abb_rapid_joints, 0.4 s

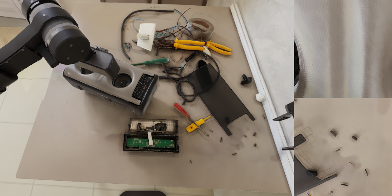R joints 136 -97 -70 -83 158 -123 -112, 489 -433 115, 2 2 -100, -100 0 -2, 80. L joints -141 -98 145 -60 -29 86 -29, 688 116 134, 23 -9 -97, -39 -92 -1, 63. Camera 391 -25 588, 41 0 -91, 0 -100 0
T_ROB_R: MoveAbsJ [135.9,-97.4,-70.1,-83.2,158.3,-122.9,-112.0], vmax, fine, tool0;
T_ROB_R: g_MoveTo 80.0;
T_ROB_L: MoveAbsJ [-140.5,-98.4,145.0,-60.2,-28.8,85.7,-28.7], vmax, fine, tool0;
T_ROB_L: g_MoveTo 62.9;

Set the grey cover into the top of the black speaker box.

T_ROB_R: MoveAbsJ [135.7,-97.4,-70.0,-83.3,158.4,-122.7,-112.0], vmax, fine, tool0;
T_ROB_L: MoveAbsJ [-140.5,-98.6,145.1,-59.5,-28.7,85.5,-28.6], vmax, fine, tool0;
T_ROB_L: g_MoveTo 80.0;
